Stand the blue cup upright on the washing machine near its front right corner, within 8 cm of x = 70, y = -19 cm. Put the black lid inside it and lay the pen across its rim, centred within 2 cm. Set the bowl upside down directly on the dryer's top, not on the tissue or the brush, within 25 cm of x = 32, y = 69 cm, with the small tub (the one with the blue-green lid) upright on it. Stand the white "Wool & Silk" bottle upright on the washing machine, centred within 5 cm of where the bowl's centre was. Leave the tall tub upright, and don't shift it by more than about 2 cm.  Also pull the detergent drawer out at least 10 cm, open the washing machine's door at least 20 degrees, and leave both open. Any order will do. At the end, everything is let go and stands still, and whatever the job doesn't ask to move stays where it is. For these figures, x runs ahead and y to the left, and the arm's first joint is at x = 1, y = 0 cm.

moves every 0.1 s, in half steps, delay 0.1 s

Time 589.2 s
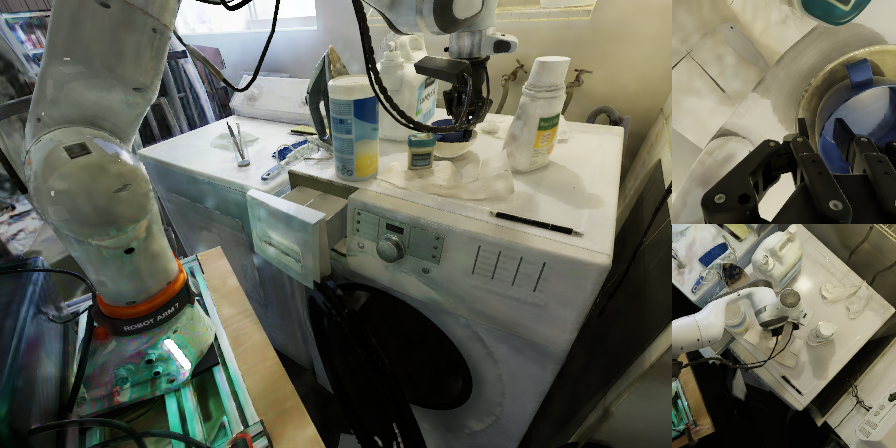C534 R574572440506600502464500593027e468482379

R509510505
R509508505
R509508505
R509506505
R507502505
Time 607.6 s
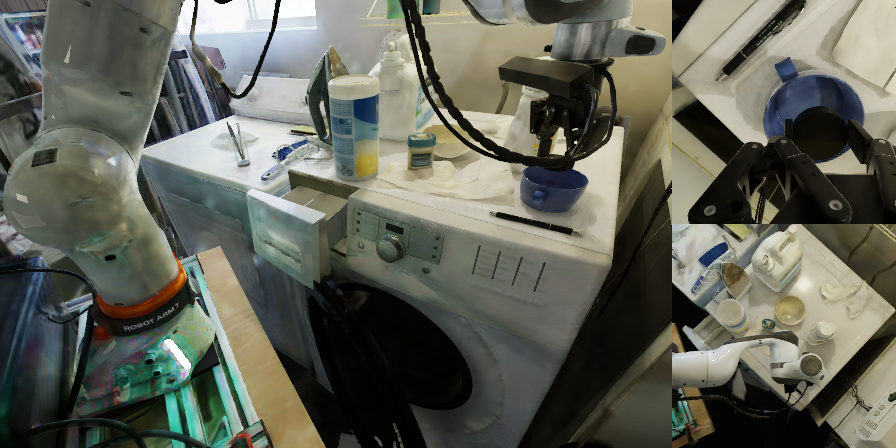C534 R596568384505600500476502597049e476481363

R512504502
R508504499
R506502497
hold
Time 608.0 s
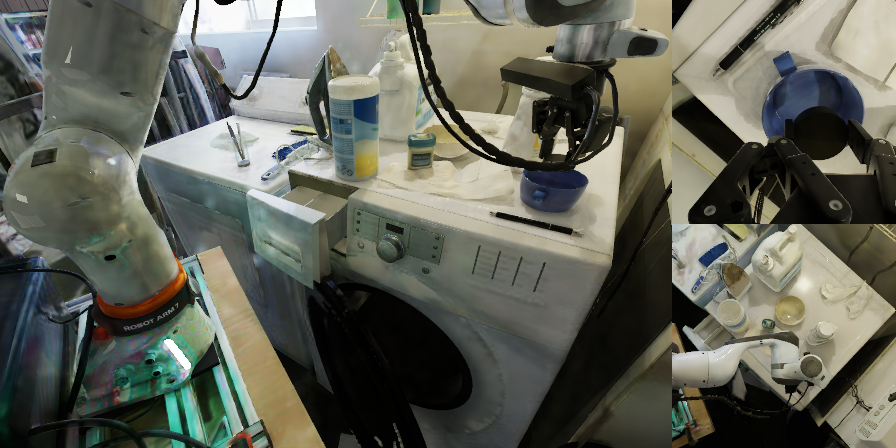C534 R597568384506600501476500597049e476481363

hold
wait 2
R498516500
R498530498
R496548497
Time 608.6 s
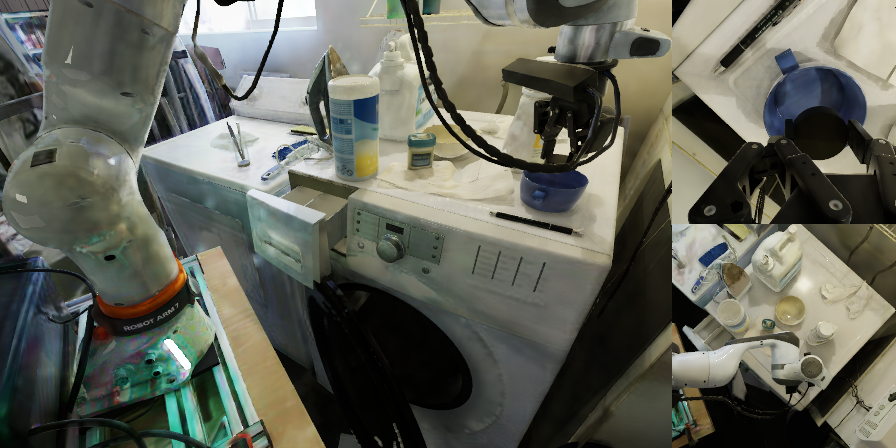C534 R598569384507600501476500597049e477482363

R495558495
R492558497
R492554499
R492544501
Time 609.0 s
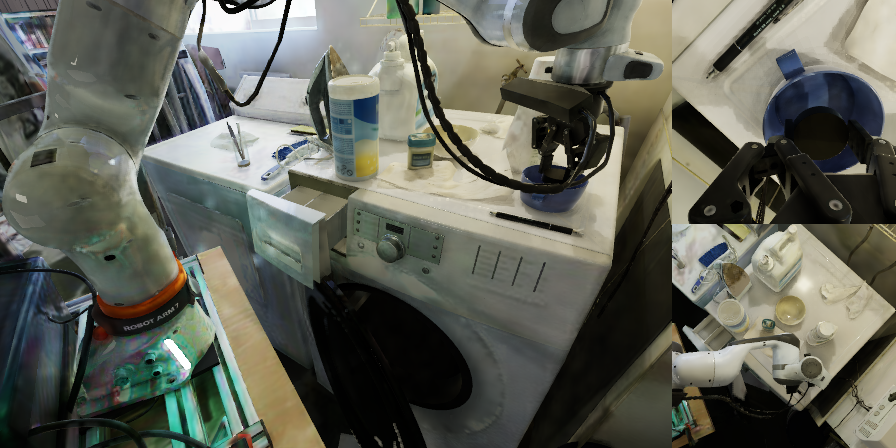C534 R598577384507600501477501597049e478484364

R490536501
R490528503
R488522502
R487514504
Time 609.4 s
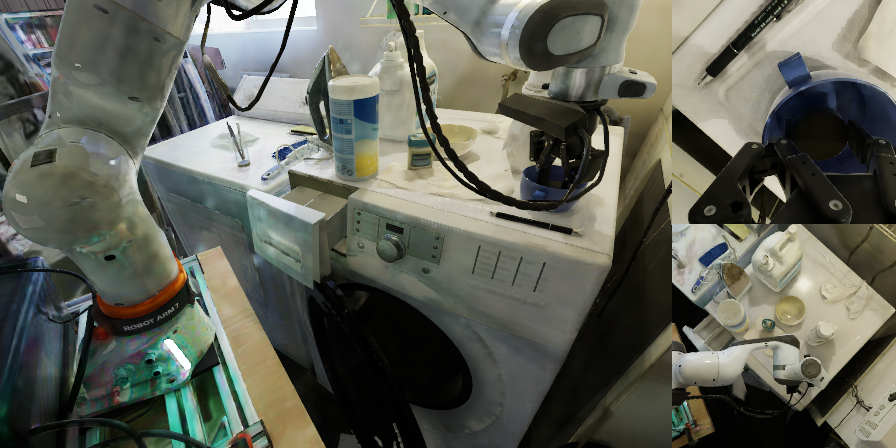C534 R599582383507600500477501597049e479485364

R487508504
R489504507502500500514
R489502507502500500512
R489500505502500500512
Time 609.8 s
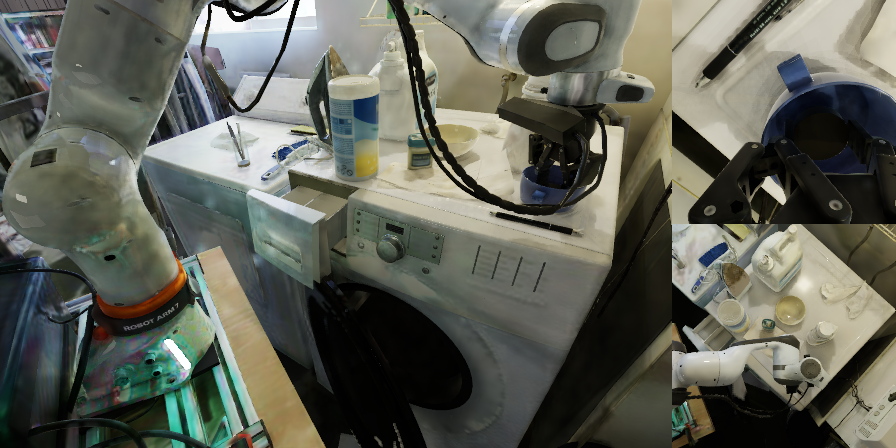C534 R598583384507600501476501597054e479485364

R490498501502500500507
R490496499
R492494499
R494494499
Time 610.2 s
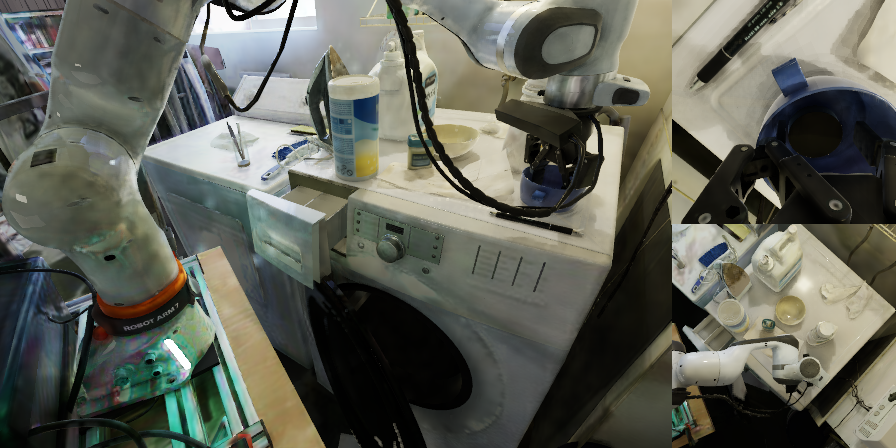C534 R598584384507600501476500597061e479485364

R496494499
hold
hold
hold
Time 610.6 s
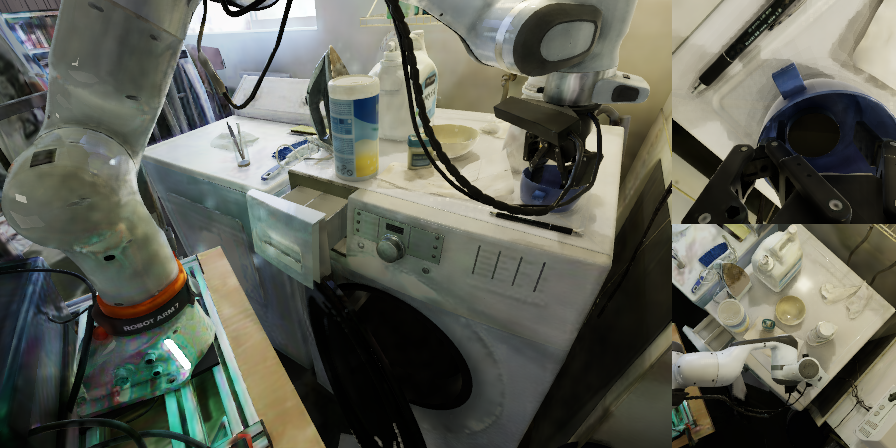C534 R597583384507600502477500597061e478484364

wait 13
R502484500
R502464500
R502436500
R498414498
R489406494498504502500
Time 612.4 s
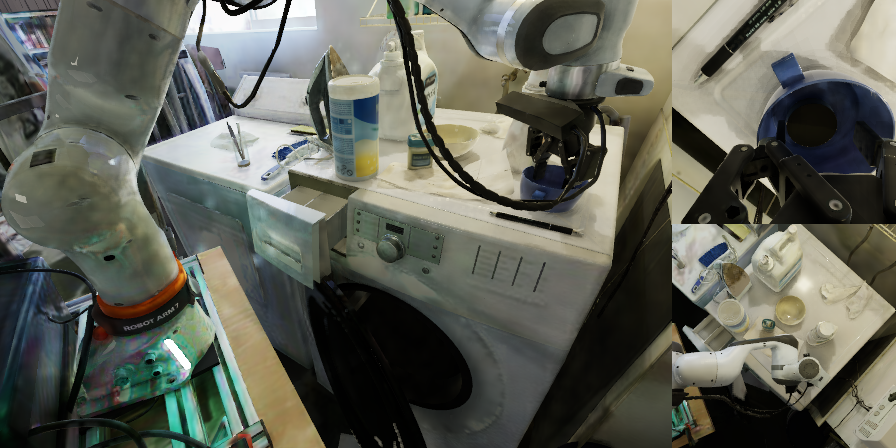C534 R599578385509600503476500597061e477483363

R483408490498508502500
R467430477495522495500
R450452467493536489500
R415472453490552481483
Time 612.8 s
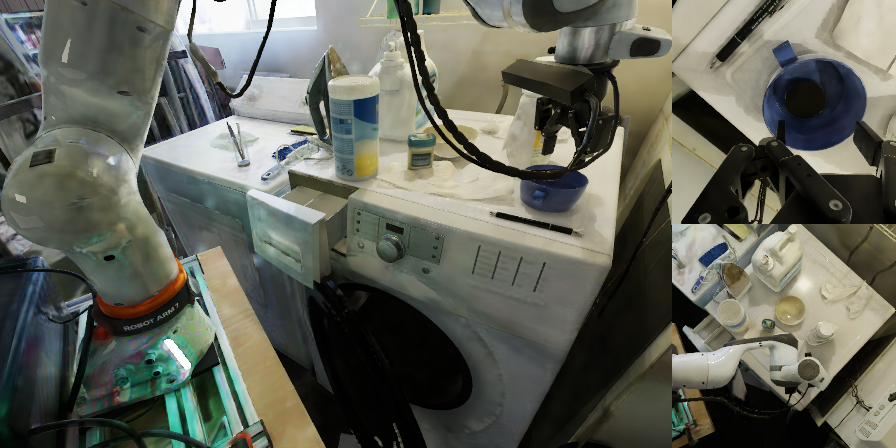C534 R598566383512599503483499598061e472477362

R388482445491562475483
R370494445490566470470
R364502448492566467479
R381512454494566465487
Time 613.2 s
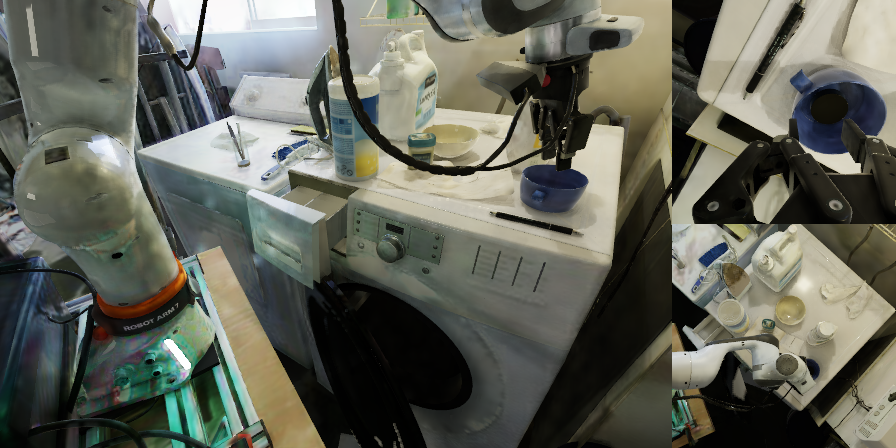C534 R588564376527596490514507599033e460468360

R402520461496566465500
R429522469498562467500
R451520471500556470500
R469516478501544476500
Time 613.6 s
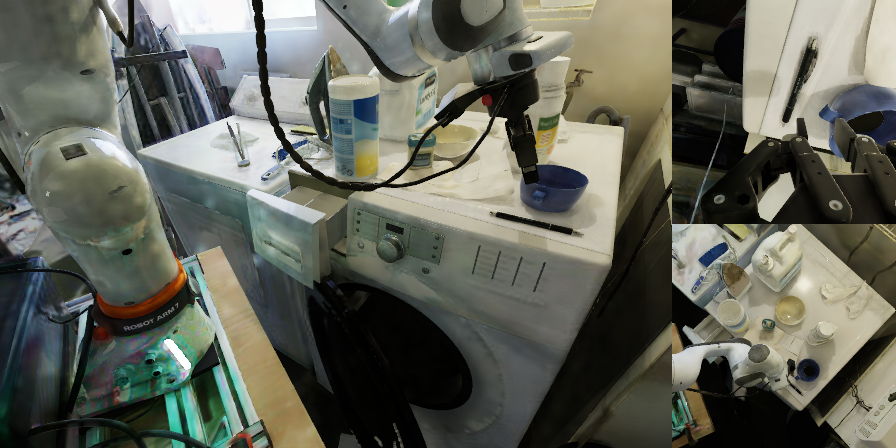C534 R578568371537590477544505590028e450462357

R480512481501536480500
R488504486502522488500
R491498491501514492500
R493494491501508494500
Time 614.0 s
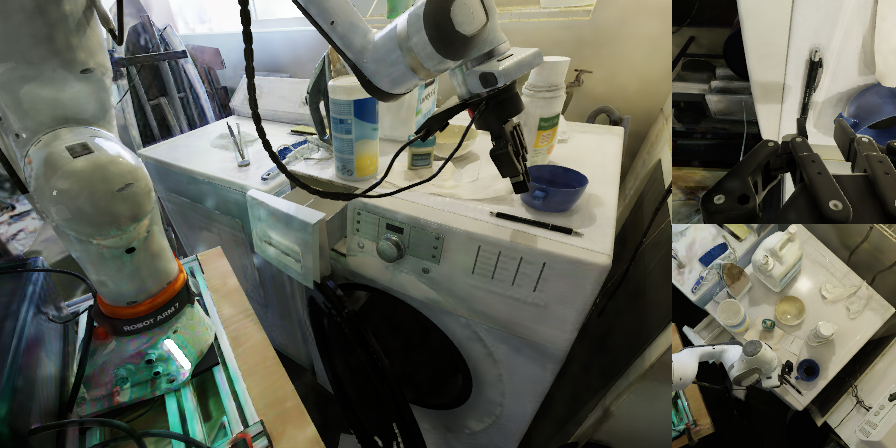C534 R576570370540588473555501583028e449462357

R495494491499506496500
R493494491499504496500
R493494493
R493494495
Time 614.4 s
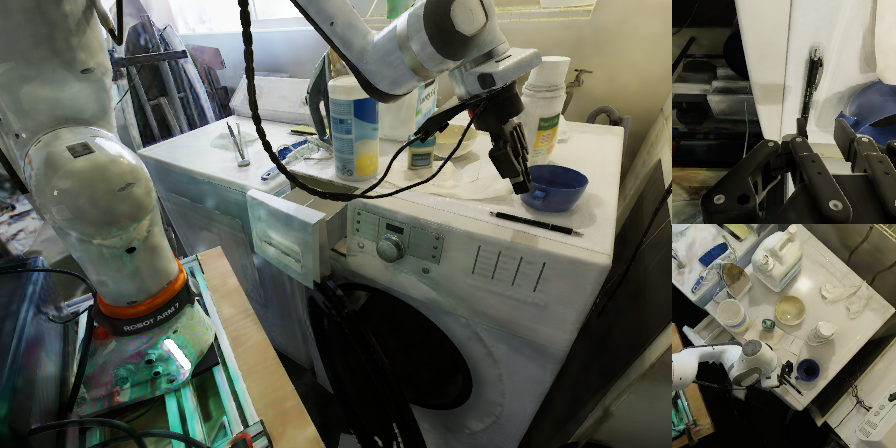C534 R576570369541587472557501582028e449462357

R494494497
R496496497
hold
hold
